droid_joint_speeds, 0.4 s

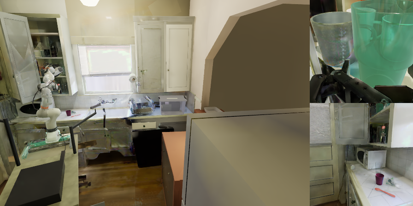R joints -8 12 2 -72 59 142 118, 797 -3 711, 87 44 -22, 45 -90 -1, 90. Camera -2258 -447 1061, 88 -37 -31, -39 -92 0

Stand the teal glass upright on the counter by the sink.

[0.00, 0.01, 0.00, 0.01, 0.00, 0.00, 0.00, 0.00]
